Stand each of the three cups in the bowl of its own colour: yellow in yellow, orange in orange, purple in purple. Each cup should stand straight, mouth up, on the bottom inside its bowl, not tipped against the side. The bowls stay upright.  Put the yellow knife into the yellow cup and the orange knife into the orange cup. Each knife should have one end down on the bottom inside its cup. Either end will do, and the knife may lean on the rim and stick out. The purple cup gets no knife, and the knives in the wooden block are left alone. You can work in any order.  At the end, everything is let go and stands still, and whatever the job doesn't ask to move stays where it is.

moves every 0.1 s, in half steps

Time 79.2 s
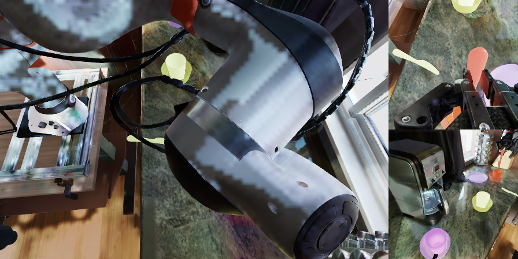C563 R509615307477573564594501533019e431550330

R497498506
R496498504
R496498501
R496500501
R496500501
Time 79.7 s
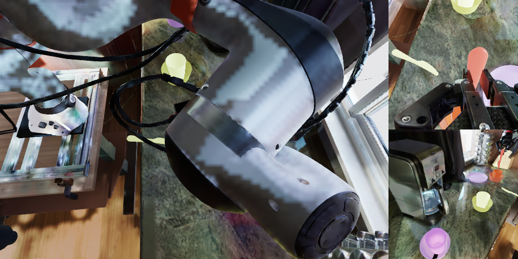C563 R509614307477573564594500533019e431550330

R496502501
R496504501
R496504501
hold
hold
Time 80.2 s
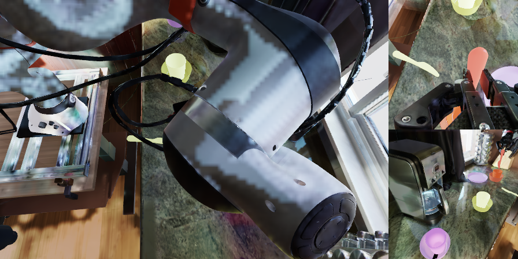C563 R508615308477572565594500533019e431550331

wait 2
R503502497
R503502497
R501504496
R501502496
R501502496
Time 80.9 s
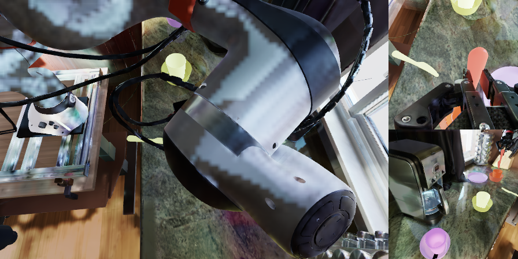C563 R509615308477573565594500533019e431550331

R500502497
hold
R499528496
R499556496
R500580494
R499592493
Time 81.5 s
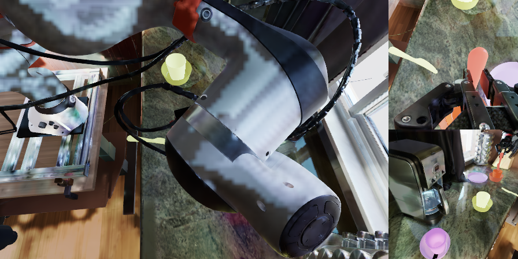C563 R509621307478573564595500532019e431550331

R500598492
R500600492
R501588490
R503576491
R503554491
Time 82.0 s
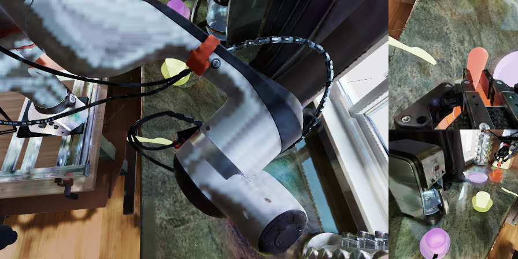C563 R509636306478573565595500532019e434552331

R503538494
R503522494
R504512496
R504508496
R504508496
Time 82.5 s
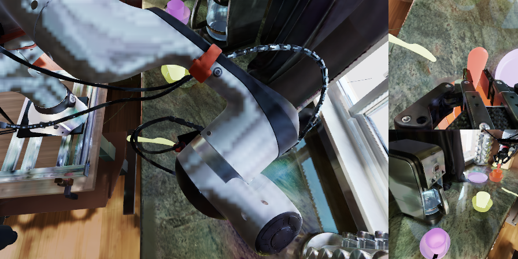C563 R509640306478573565595500532019e435554330

R504508496500498500528
R504508496500498500528
R503508497501498501527
R503508497501498501519
R504506496500498500510
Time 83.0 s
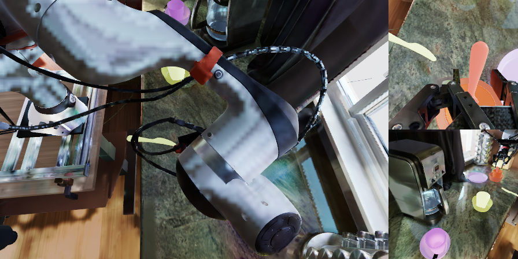C563 R509641306477573565595500532046e435554330

R504502496
R503498497
R501496499
R499496499
R497496500
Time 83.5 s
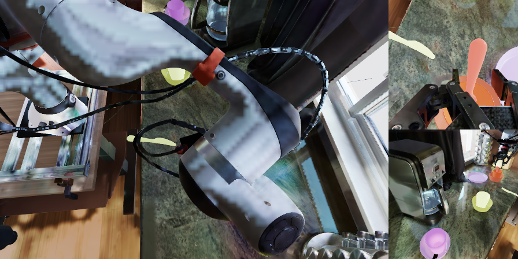C563 R510641306477573564594500533047e436555330

R496498501
R496498501
R496498501
R499488493
R503478483
R508458474
R512444467
R514428472497494500500
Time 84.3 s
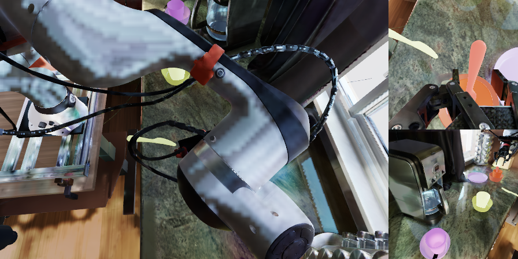C563 R509635302477573564594499534047e435555328

R514418477492490500500
R499420493486482497500
R482426507482478496500
R455454526482472493500
R432474540482470490500
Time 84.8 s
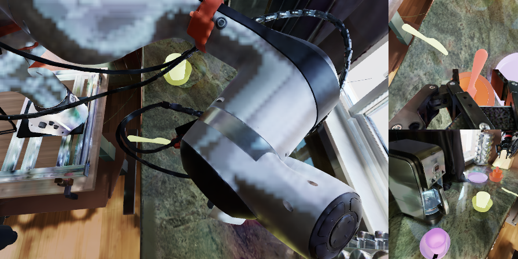C563 R507622300470579554589502546047e433552330

R415500549482468487500
R406520553482466485500
R397532556484466482500
R392536559486464480500
R390538560486464477500
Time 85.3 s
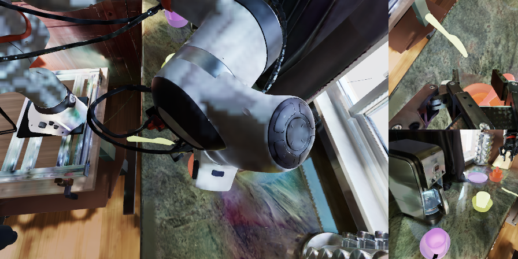C563 R494626305465587536576503564047e420538342

R389540562484462476500
R390540563486462475500
R390540566484460473500
R392540564486460472500
R394540564487460470500
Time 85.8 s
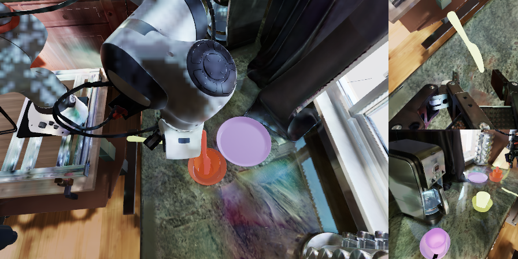C563 R478633311469593519559504581047e399527350

R396540563488460469500
R397542562491460469500
R401550560491460469500
R406556559491462469500
R417568556494462469500
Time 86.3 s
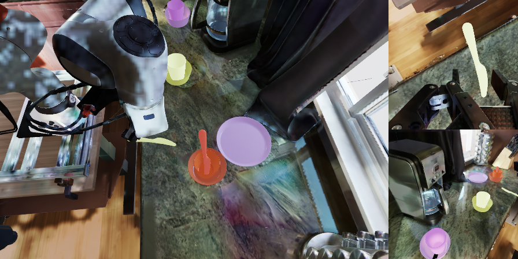C563 R464640317478597507541503591047e378524354

R425576553494464469500
R440580547497466472500
R454576539497472475500
R465566530500476477500
R476544521500484483500
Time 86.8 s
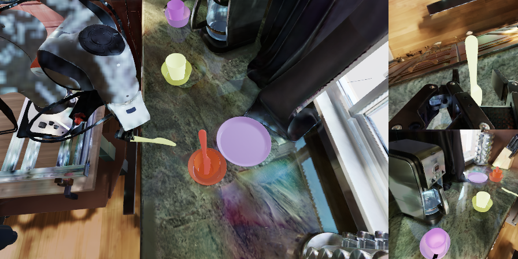C563 R455654322490600500521502598047e366525356

R483536517501488484500
R489532514501490487500
R490532513501490487500
R489530511503490489500
R489530511501492490500
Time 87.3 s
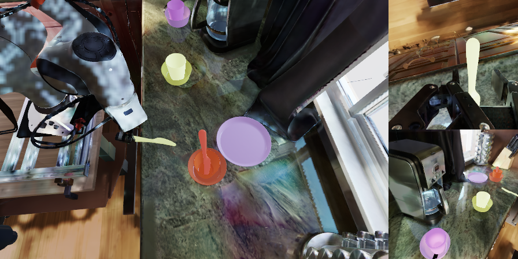C563 R454659323495600499516501599047e365525356

R492530511501492490500
R492530511501494490500
R492532511501494493500
R493526510501494493500
R493520510503496494500
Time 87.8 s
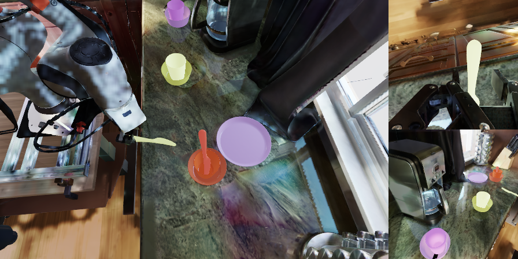C563 R454662323497600499512501599047e366525356

R494516509501498496500
R496512510
R496512510
R496512510
R496510510
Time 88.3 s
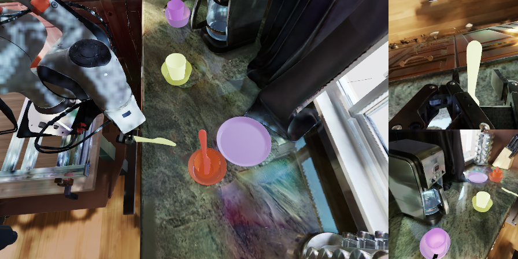C563 R453663324498600499512501599047e366525355

R497506509
R499502507
hold
hold
hold
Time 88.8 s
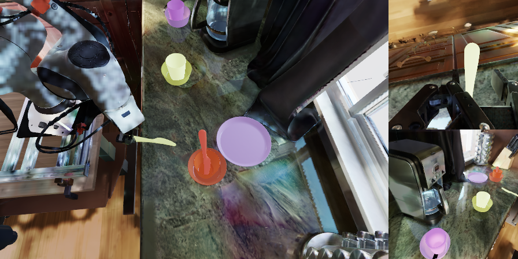C563 R453664324499600499512501599047e366525355

hold
hold
hold
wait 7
R497516500
R497530500
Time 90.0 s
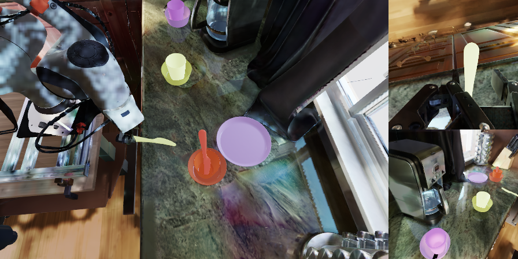C563 R453664325500600500512500599047e366525355

R499538499
R501542496
R503542494
R506538494
R506532494
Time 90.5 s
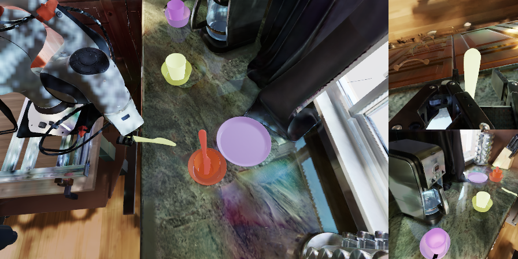C563 R452669325500600500512500599047e370524354

R506530494
R506530494
R506526494
R506522494
R506516497
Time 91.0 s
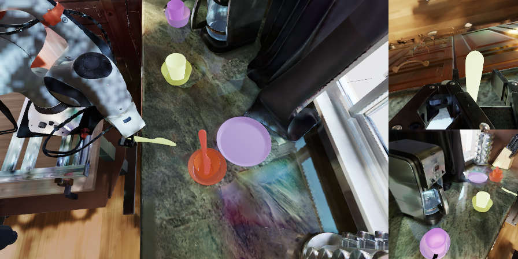C563 R452672325500600499512501599047e374524353

R507514496
R507510496
R507510496500500500460
R506508497500500500460
R506506497500500500460
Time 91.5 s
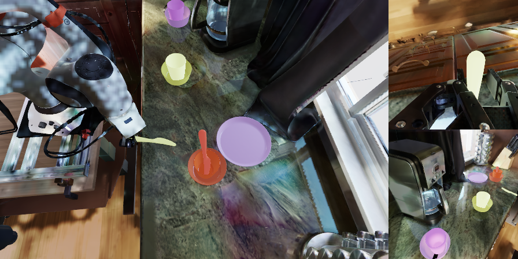C563 R452672325500600499511501599030e375524353

R504504499500500500470
R503504497501502501479
R501502499501502501484
R501502499501500501484
R501502499501500501484
